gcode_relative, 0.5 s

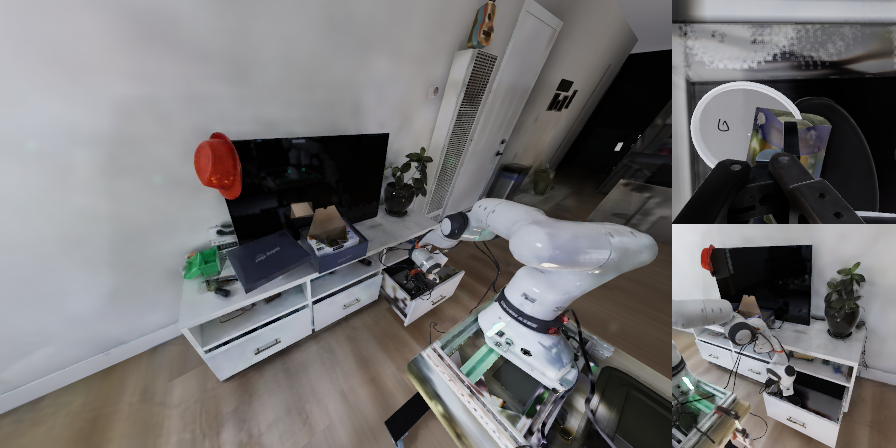R 458 -205 208, 20 37 -91, 98 -7 18, 57. Camera -24 638 1242, 73 -42 -54, -49 -87 2

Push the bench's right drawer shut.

G91 G1 X-5.0 Y-2.2 Z69.2 A-14.1 B14.1 C0.8 S54.8
